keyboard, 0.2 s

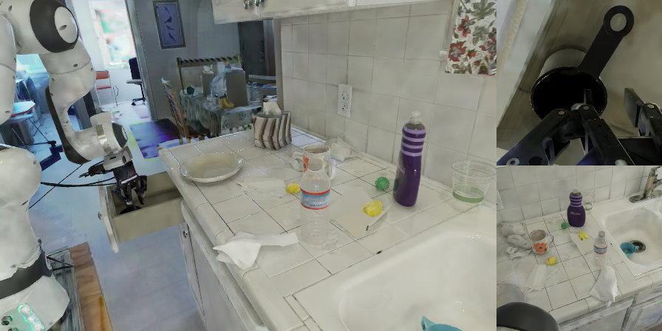R -455 568 992, 17 98 -11, 56 -1 83, 35. Camera 460, -3 41 91, 100 8 0

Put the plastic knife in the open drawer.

> d16 r20 s12 x1
